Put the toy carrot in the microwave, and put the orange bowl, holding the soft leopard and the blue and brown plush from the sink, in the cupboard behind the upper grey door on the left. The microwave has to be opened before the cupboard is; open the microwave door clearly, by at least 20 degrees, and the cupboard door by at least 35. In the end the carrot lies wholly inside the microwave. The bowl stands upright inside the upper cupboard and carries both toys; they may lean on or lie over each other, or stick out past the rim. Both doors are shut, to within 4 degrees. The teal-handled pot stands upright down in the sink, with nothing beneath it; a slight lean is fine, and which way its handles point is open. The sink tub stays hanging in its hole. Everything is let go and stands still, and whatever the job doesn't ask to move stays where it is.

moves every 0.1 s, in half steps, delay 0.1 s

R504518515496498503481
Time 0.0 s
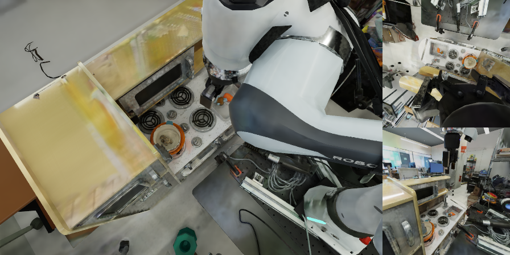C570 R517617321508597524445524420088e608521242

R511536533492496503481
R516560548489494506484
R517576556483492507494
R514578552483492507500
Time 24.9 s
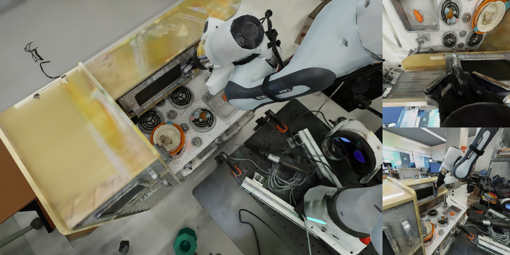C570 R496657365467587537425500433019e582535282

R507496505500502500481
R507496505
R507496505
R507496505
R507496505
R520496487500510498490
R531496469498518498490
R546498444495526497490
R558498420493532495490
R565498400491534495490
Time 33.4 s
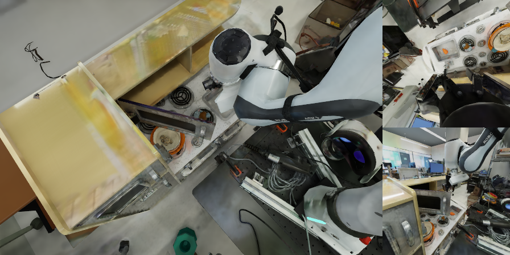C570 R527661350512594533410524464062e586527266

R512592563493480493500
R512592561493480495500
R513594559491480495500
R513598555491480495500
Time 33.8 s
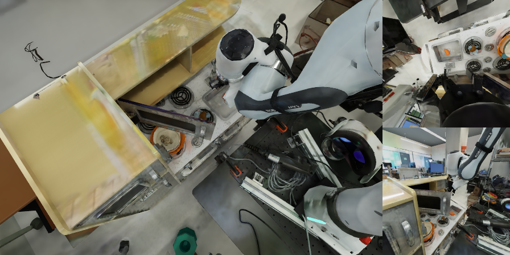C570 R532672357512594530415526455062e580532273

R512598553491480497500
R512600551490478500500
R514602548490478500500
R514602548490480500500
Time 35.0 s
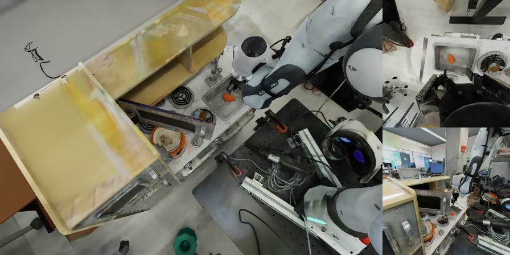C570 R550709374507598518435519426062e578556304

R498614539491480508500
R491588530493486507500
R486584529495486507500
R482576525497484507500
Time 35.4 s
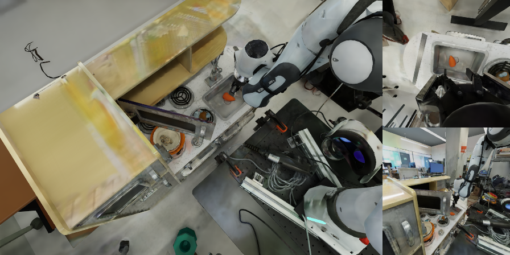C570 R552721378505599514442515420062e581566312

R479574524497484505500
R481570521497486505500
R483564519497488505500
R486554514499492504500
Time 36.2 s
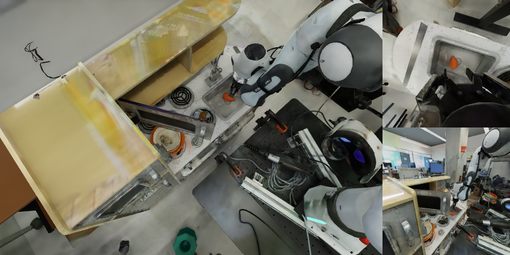C570 R552731382503599513450513414062e584575318

R485544508498494502500
R485540506498496502500
R484534503
R486530500
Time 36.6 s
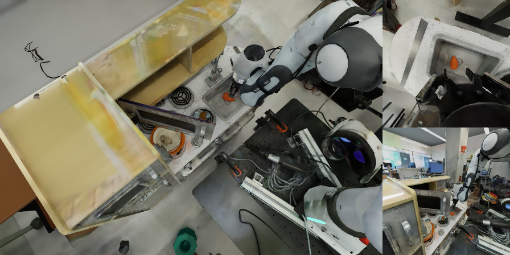C570 R552733383502599513452512413062e584578319

R488526500
R488524500
R488524500
R492522499
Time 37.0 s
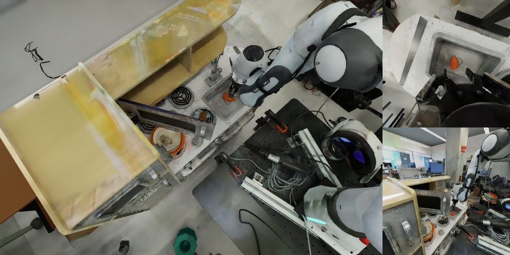C570 R551735383502599513453512412062e584580319

R496516499
R498510500
hold
hold
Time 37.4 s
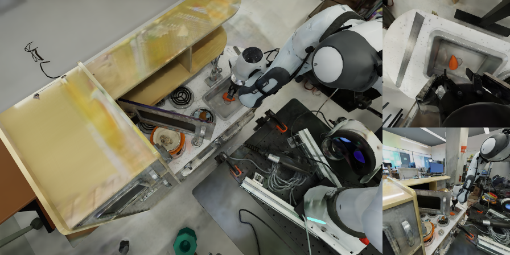C570 R551737383501599512453511412062e585582320

R500494498
R502496498
R501496496
R501496496
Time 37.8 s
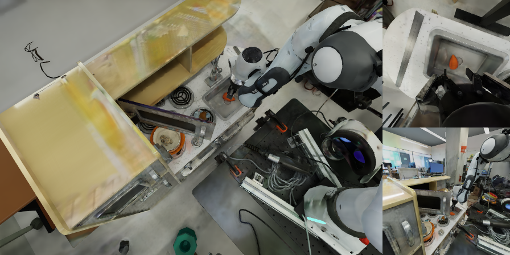C570 R550737383501599512453511413062e585582320

R502496498
R502496498
R502496498
R502496498
R500504498500508502500
R500512500500518502500
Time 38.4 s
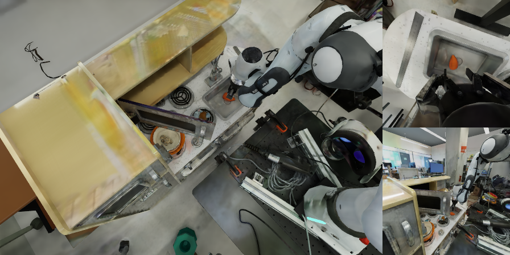C570 R550737383501599512452511413062e585583320

R500532502501530504500
R501552504499538504500
R501578508501528504500
R501600516502518502500
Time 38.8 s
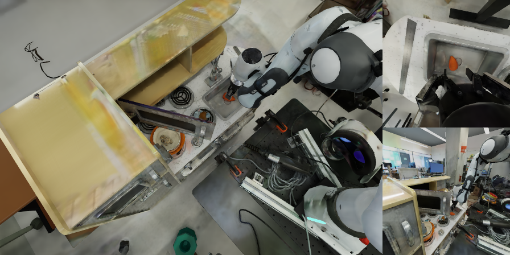C570 R551741382501599511439509421062e584586321

R499600520502508502500
R496594525504504501500
R496578525504504501500
R496564525504502501500
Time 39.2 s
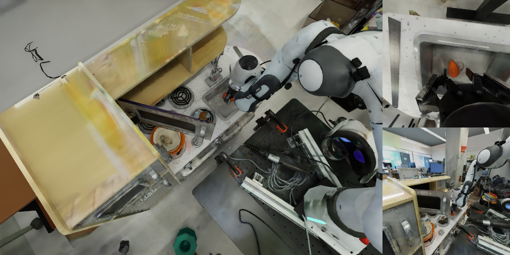C570 R551752382501600510437508423062e583595322

R497544521
R499530518
R498520514
R500516512
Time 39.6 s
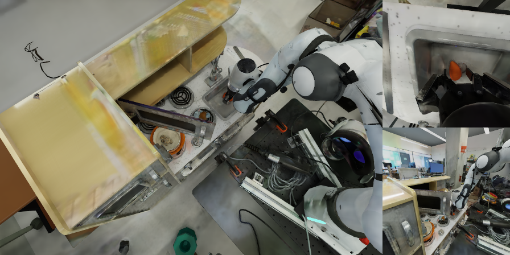C570 R550756384501599510437509423062e583600322

R502514510
R501514508
R501514506502500500460
R501510504502498500460
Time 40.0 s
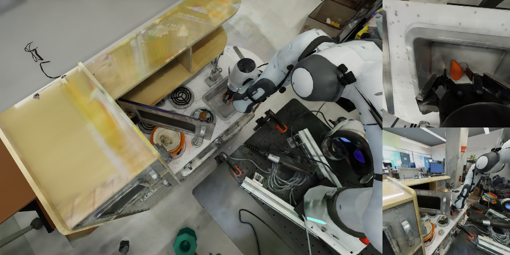C570 R551757385501599511435509424059e583601322

R498506502502498502460
R498502502502498502460
R499498504502498502460
R500498502502500502469
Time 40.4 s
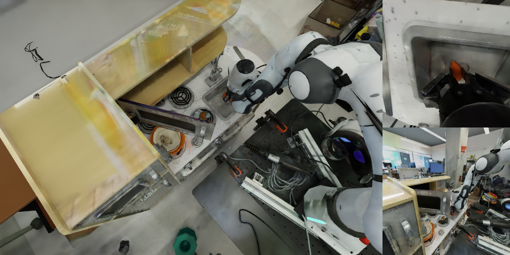C570 R550758385501599511436510424031e582602322

R500498500502500502469
R500498498500500502469
hold
R499498496
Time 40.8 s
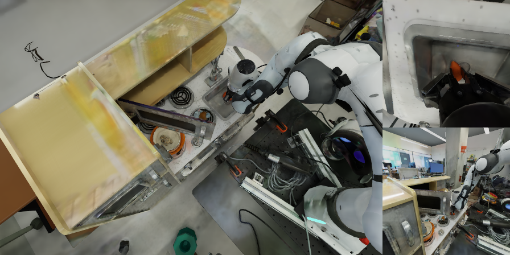C570 R550758386501599512436510424031e582602322

R499498496
R499498496
R501478494
R500456490
R502428486
R503404481
R505388479
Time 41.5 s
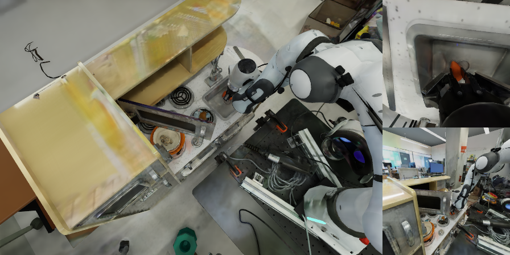C570 R550753386500599513436510424031e582598322

R506382473
R505398471
R507414467
R507442468495500497490
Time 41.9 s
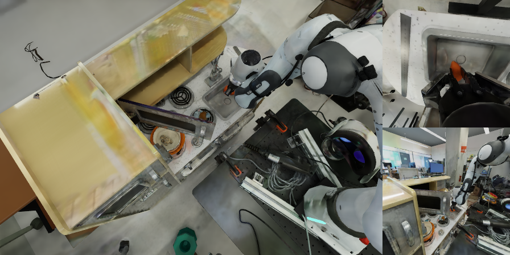C570 R550741386499599514436510424031e583588321

R507464470495500497490
R506478475495500497490
R505484481
R504484485
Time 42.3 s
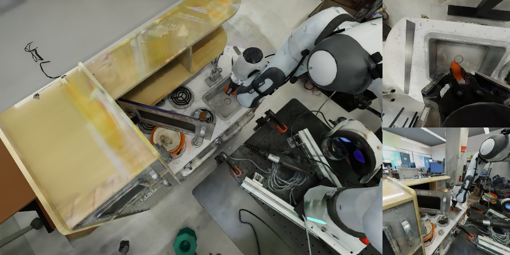C570 R550738384499599513436510423031e583582320

R502484489
R502484489
R501486492
R503492493
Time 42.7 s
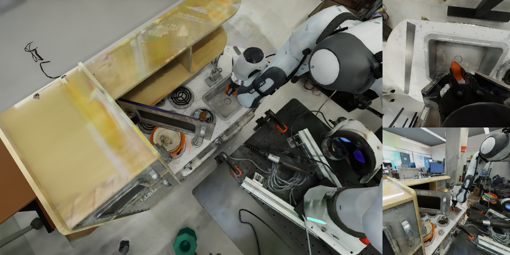C570 R550736383499599513437510423031e583581319

R502496498
R502502500
hold
R500504502
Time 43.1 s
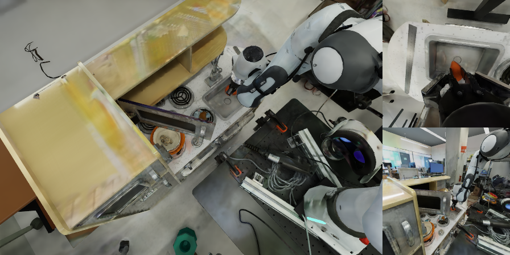C570 R550735382501599512437510423031e583580319

R500504502
R500504502
R500504502
R500504502
R500504502
R500504502
R496486503501508508490
R494468501500514514490
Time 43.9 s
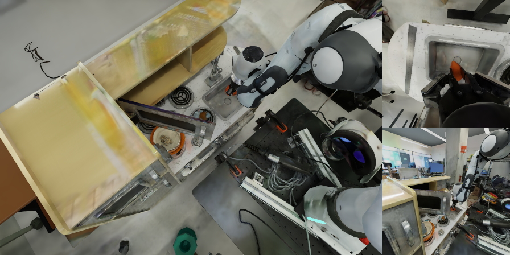C570 R550735382501599512436510424031e584579319

R483442495500522526490
R474418488499528535490
R462404476498532539490
R456398465496534541490
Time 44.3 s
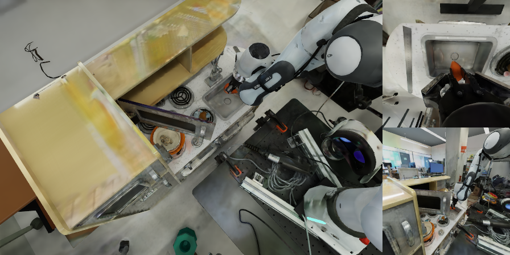C570 R547728382489599512427500432031e591575320

R446398456494534541490
R443400450492534542490
R441402449492536542490
R441402449490536540490
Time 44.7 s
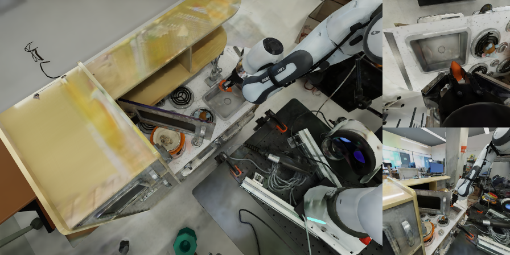C570 R537714376470595511419481445031e602568319

R441404449488536540490
R439404449488534538490
R440404453486534539490
R440406453486534539490
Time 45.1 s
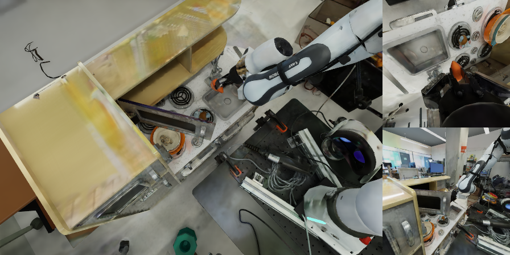C570 R525701369453588510417460460031e612564318

R438408457484534537490
R437412459482534537490
R434418464480534538490
R430422469478534540490
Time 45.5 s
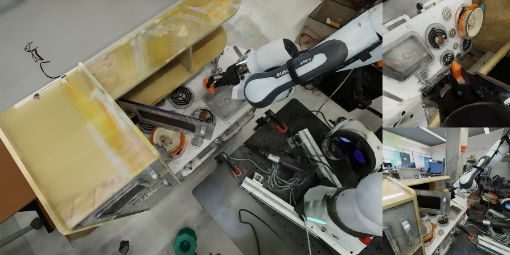C570 R514687361439579510422442477031e620563317

R427430475474532541490
R426434479472532541490
R423444490470532541490
R420450495468532542490
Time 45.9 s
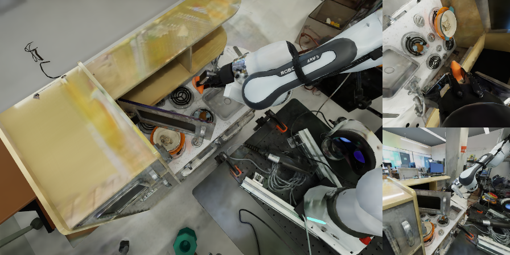C570 R504677356428569509430429492031e625566318

R415462503466530540490
R413472512464530538490
R407488527465530532490
R402500536464528530490
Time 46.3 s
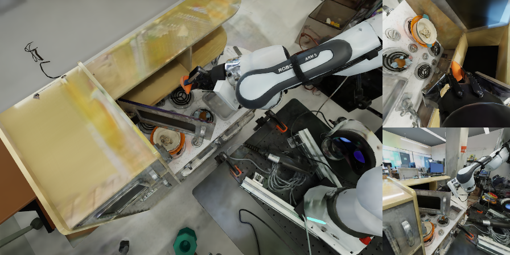C570 R491670352417556506445418514031e628577322

R423510537473524521490
R421516535482518515490
R419518535487516510490
R415518536493514505490
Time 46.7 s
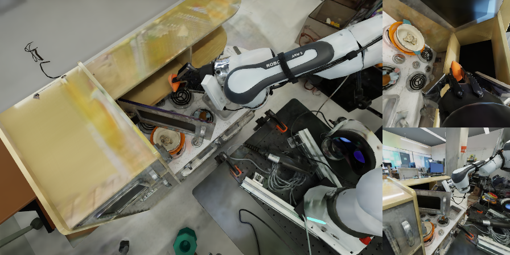C570 R479670354413550505453416526031e623587325

R416516534494512503490
R428516534496512501490
R443520533498512500490
R457524533498512500490
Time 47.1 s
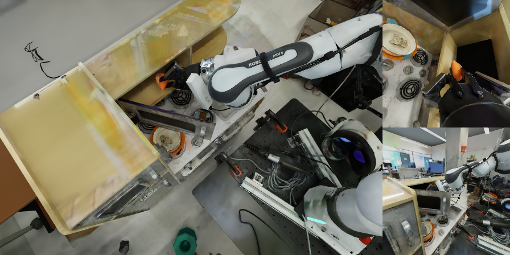C570 R468670355412548505455415528031e615590327

R471528531498510498490
R478532530498510498490
R482534527497510496490
R484536525497510496490
